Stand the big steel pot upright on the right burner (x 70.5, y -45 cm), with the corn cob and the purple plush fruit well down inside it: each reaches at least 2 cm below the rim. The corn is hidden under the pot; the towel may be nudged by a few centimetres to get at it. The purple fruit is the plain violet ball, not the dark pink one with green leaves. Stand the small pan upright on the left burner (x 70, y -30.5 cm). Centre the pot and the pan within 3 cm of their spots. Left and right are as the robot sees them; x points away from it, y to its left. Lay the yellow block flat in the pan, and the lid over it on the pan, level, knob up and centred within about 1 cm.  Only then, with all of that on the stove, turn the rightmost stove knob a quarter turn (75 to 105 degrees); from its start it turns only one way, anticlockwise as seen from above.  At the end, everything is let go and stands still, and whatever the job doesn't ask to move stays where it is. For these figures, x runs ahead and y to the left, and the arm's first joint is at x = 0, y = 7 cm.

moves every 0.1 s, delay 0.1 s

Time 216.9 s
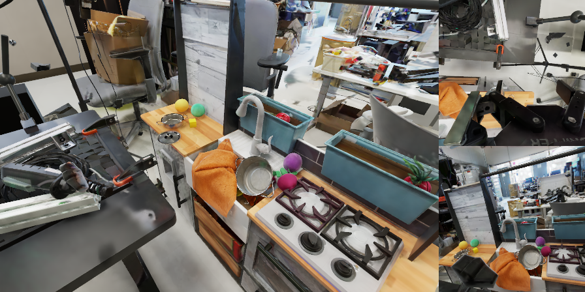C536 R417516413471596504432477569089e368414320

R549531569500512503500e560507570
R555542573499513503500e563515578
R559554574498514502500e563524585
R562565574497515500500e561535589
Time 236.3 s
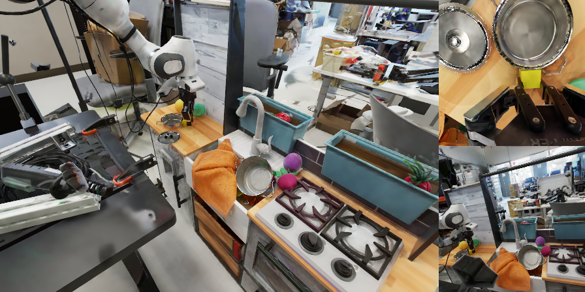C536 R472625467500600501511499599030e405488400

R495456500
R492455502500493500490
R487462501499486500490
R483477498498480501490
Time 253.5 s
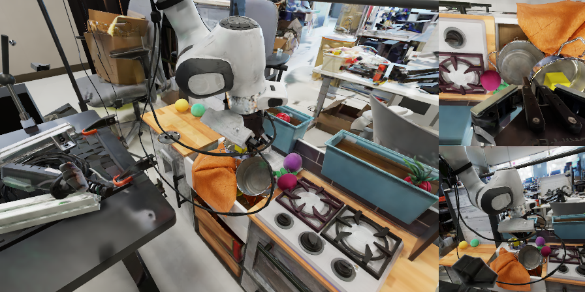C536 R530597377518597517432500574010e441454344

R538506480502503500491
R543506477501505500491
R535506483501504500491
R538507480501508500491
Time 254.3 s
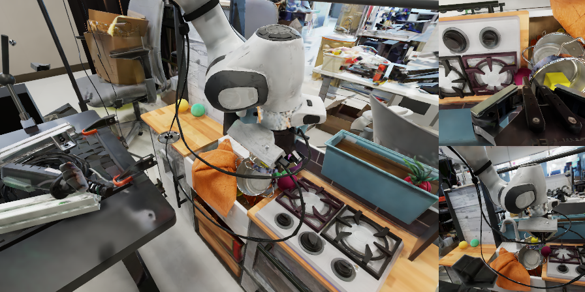C536 R545598363521597515442500581010e446461339

R547510475501519500491
R548511476501519500491
R548512476501520500491
R545512479501518500491
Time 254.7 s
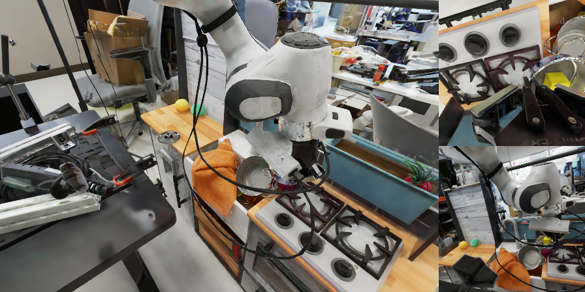C536 R557600352523597510460500592010e449469339

R541518482501516499491
R537523486500513499491
R531524490500510499491
R524525496500506500491
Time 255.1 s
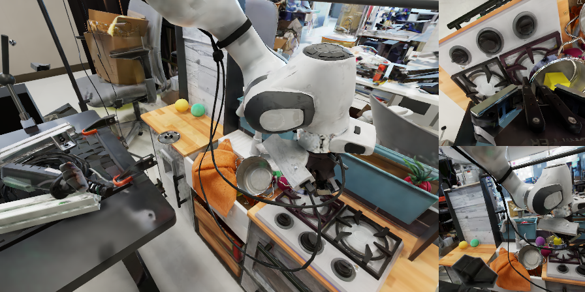C536 R565602346524597507473500596010e451477338

R518524500501504500491
R514521502
R512517501
R511514500
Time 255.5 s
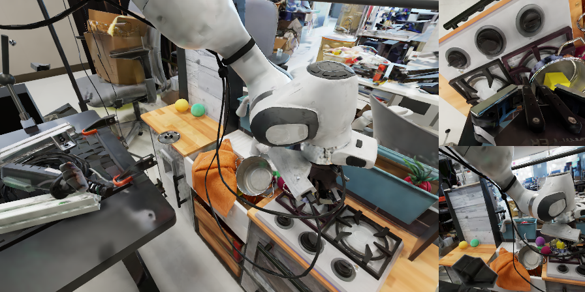C536 R568610345524597506476500597010e453486338

R510512500
R510511499
R509511499
R509511498
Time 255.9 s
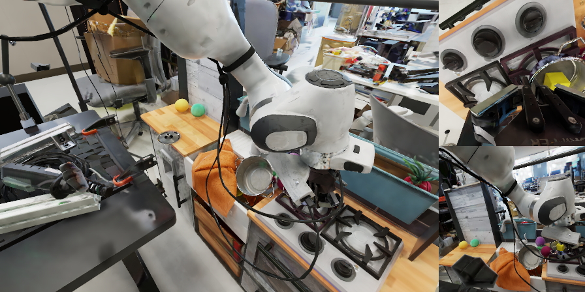C536 R569613345525597506477500597010e453490339

R508509498
R508506498
R508504498
R508502498
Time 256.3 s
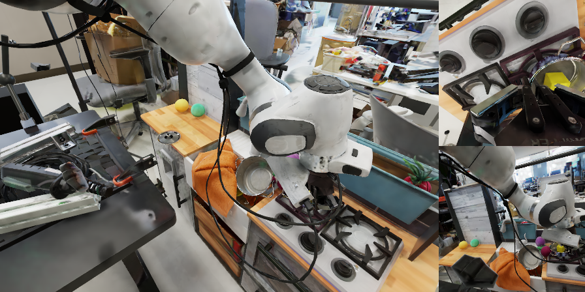C536 R569615345525597506476500597010e453492338

R508502498
R508501498
R507500499
R505500500
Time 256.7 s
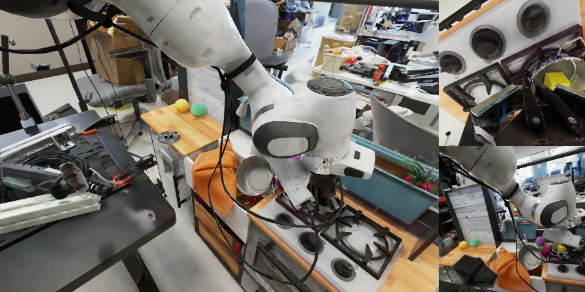C536 R570615345524597506478499598010e453494338

R503499501
hold
hold
hold
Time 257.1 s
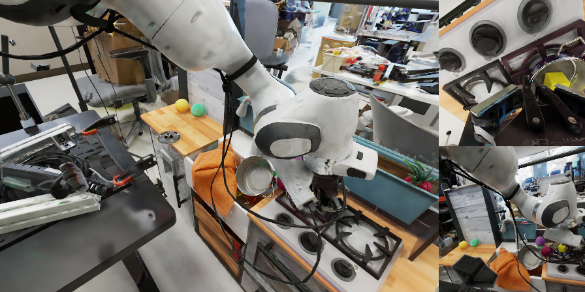C536 R571615345525597507478499598010e453495338

hold
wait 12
R498500500499500500523
R498500500499500500523
R498500500499500500522
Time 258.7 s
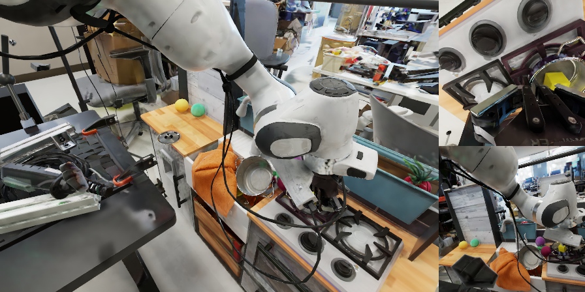C536 R571615345525597507478499598010e453495338

R498500499499500500514
R499500499500500500505
hold
hold
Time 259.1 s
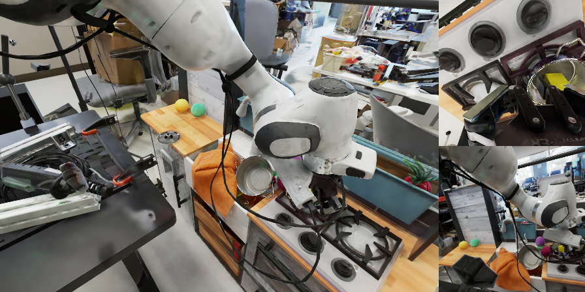C536 R571616345525597506478499598032e453495338

hold
hold
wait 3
R498477501
R495455503
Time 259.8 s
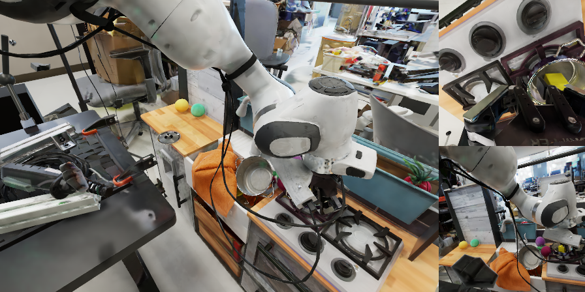C536 R571615345525597506478499598032e453495338

R482453513
R469461522
R458474529
R462488524
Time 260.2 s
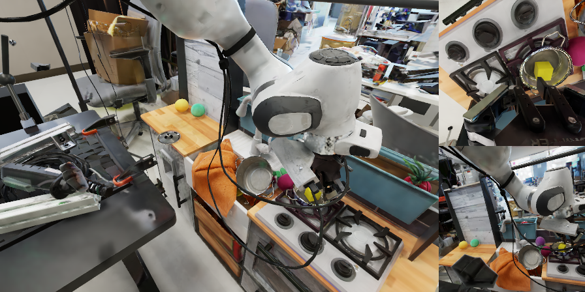C536 R569603348526596506478499598032e452482340

R461493523
R461494523
R459493525
R468493521
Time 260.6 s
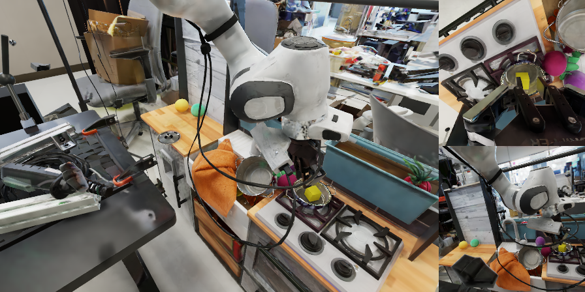C536 R558601356525597506477500597032e449472345

R467492523
R466492524
R463492526
R470493521
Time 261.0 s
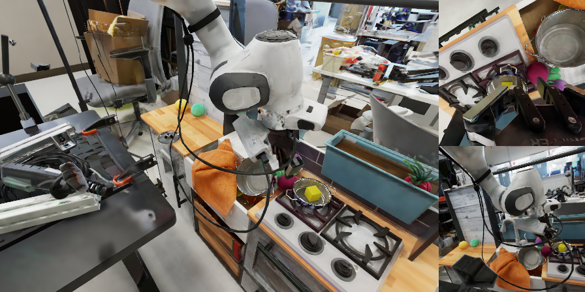C536 R548600363525597506477500597032e445465349

R469493523
R468493524
R465493527500500499500
R473494522
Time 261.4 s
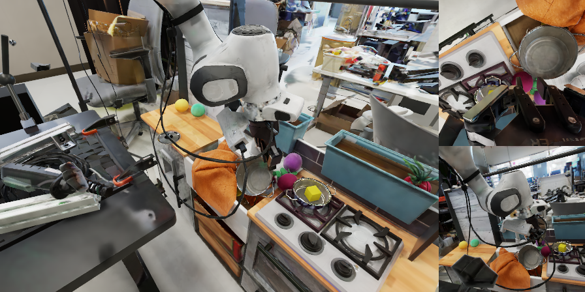C536 R538599370524597506477500597032e441460353

R472494522500498500500
R471494522500496500500
R468494525500494500500
R475494521500495500500
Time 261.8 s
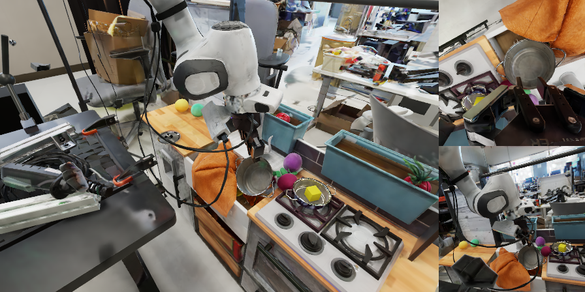C536 R529599377524597506474500597032e437456357

R473494524501494500500
R472495525501493500500
R468495528501492500500
R476496522500493499500
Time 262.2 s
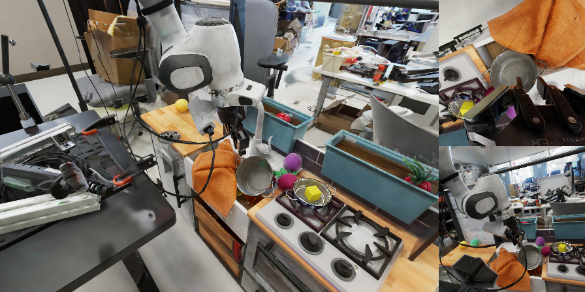C536 R519598385522597508469500595032e433452359

R475496523500493499500
R473496525500492499500
R469496529500491500500
R477496523500493500500
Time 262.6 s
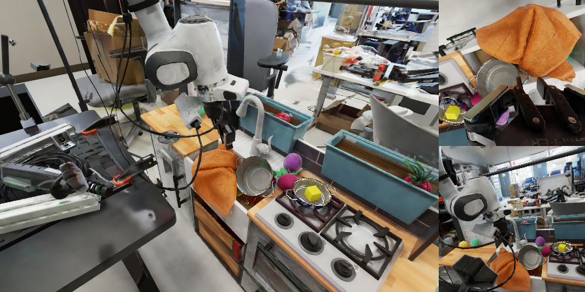C536 R509598392521597509463500593032e430449362

R476495524500492499500
R475495525500492499500
R471496528500491500500
R478496523500493500500
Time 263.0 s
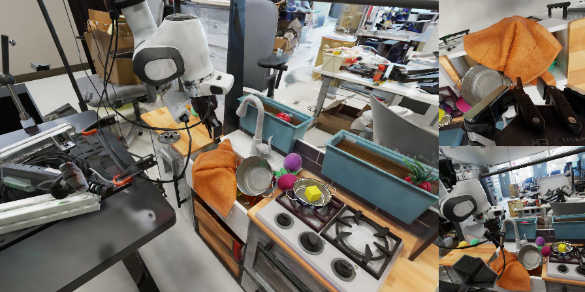C536 R500598399520598510457500590032e426447365

R477497525500493499500
R475497526500493499500
R471498530500492499500
R478498525501494499500
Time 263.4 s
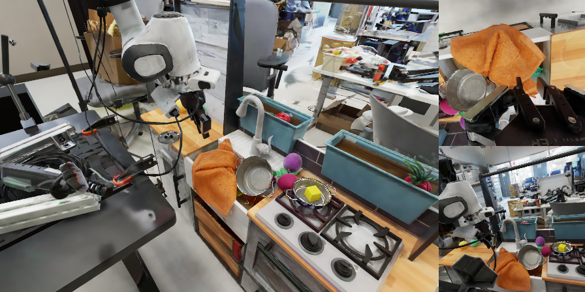C536 R491598406518598510450500587032e422446368

R477499526501494500500
R476500527501494500500
R472501530500493500500
R479500526501494499500
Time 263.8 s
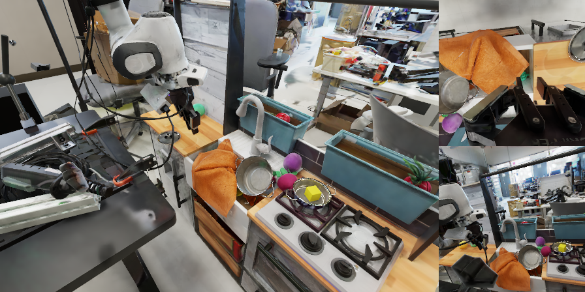C536 R481599413517598512444500583032e419445371

R477501527501496499500
R476503528501497499500
R473505531
R480505526501498499500
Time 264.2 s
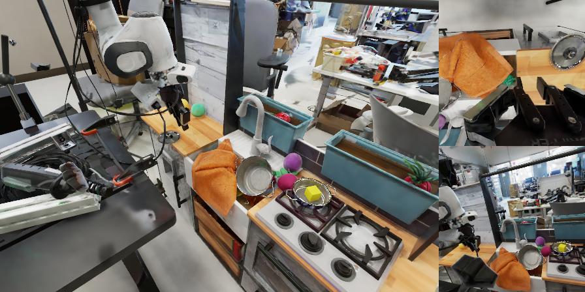C536 R472600420516598512440499580032e415445374

R479508527
R479511528
R478514530
R483514526
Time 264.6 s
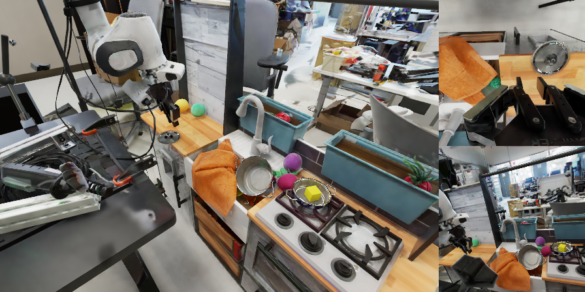C536 R464600426515598513438499578032e411445378

R487515524
R492514522
R495513521
R498513521
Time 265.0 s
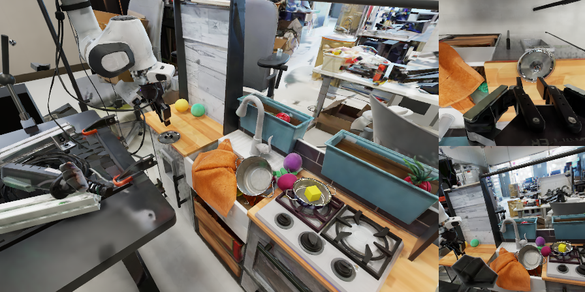C536 R454603432515598513438499578032e406447382

R500512521
R503511520
R504511519
R505510518
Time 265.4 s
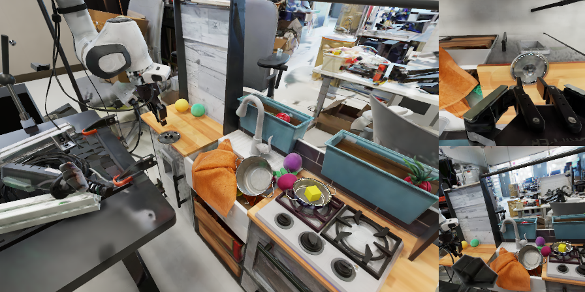C536 R451605434515598513438499578032e403448385

R504510518
R504511518
R505510517
R507509515
